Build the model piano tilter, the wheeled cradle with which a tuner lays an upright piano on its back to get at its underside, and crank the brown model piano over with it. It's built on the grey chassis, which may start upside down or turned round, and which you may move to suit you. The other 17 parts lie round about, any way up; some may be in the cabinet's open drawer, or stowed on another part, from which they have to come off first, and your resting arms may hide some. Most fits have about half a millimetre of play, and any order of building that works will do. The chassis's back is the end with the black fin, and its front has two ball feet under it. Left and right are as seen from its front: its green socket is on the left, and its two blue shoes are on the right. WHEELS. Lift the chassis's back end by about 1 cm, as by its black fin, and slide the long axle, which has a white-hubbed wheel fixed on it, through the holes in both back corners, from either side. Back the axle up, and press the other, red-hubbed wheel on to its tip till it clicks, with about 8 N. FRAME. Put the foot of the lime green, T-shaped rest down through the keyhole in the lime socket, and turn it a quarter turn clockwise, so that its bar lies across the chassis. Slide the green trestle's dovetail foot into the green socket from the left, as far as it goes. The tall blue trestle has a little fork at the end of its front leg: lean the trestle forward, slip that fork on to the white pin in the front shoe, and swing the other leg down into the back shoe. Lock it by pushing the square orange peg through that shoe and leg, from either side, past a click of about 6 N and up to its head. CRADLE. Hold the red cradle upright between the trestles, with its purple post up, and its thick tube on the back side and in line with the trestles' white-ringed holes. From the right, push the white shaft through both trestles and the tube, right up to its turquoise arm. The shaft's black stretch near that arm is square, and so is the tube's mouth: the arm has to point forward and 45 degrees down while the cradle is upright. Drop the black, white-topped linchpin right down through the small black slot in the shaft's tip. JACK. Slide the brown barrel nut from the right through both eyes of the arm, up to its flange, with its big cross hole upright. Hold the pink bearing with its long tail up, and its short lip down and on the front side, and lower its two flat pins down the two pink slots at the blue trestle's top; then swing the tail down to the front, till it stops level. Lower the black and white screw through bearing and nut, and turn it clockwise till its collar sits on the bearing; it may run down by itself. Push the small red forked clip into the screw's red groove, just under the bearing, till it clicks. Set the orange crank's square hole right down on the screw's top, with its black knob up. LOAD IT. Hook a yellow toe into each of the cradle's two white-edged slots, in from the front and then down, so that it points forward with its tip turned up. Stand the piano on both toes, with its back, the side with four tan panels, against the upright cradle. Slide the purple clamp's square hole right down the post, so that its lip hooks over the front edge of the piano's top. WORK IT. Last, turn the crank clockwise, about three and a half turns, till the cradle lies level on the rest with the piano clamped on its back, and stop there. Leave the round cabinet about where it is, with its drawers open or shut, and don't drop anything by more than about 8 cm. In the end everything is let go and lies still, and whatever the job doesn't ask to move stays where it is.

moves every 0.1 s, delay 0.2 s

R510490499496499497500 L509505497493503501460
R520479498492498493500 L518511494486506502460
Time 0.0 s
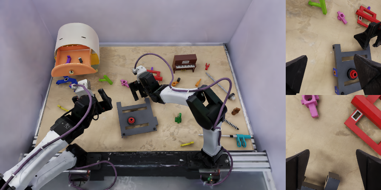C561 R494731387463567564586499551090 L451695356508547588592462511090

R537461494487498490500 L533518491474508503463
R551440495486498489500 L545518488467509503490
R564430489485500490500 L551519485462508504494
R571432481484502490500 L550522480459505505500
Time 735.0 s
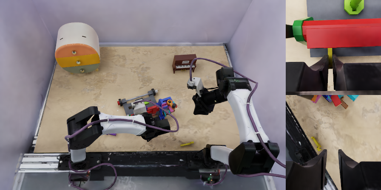C561 R558698338443581512546520586022 L496730338480575563594496535008

L501498501
L501498501
L501498501
L501499501
L501499501
L501499501
L501498501
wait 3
L501499501
L501500501
L501502501
L501503501
L500505501
L500505501
L500506501
L499506500
L499506500
L499506499
L499506499
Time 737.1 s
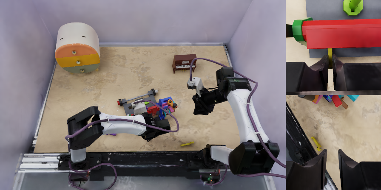C561 R558698338443581512546520586022 L496730338480574564594495535008

L499505499
L499505498
L499505498
L499505498
L500502498
L500499497
L500499497499500500514
L500499497499500500509
L500499497499500500508
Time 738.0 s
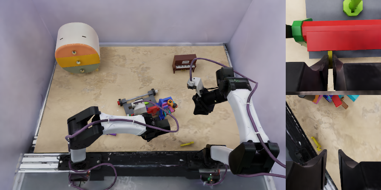C561 R558698338443581512546520586022 L496730338480574565594495535008

L499499497
L499498497
L499498498
L499498498
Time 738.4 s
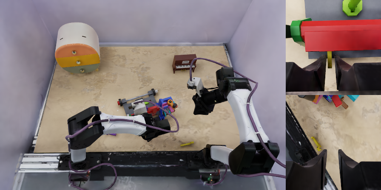C561 R558698338443581512546520586022 L496731338480574565594495535017

L499498499
L500498499
L499498499
L500498499
L500498500
L501498500
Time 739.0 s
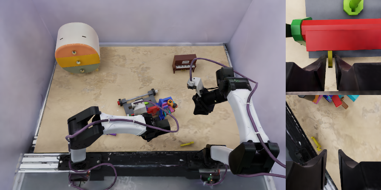C561 R558698338443581512546520586022 L496731338480574564593495535017

L501498501
L502498500
L502498501
L502498501
L502498501
L502498501
L502498500
L502498500
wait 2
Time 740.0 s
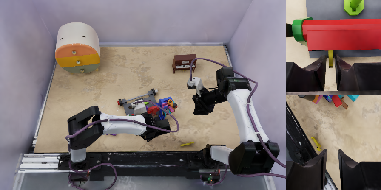C561 R558698338443581512546520586022 L496731338479574564593496535017

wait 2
R509500500499507498500 L500493499
R518501501499513497500 L501486497
R533501501497524495500 L502474494
R544501501496532493500 L503465492499502499500
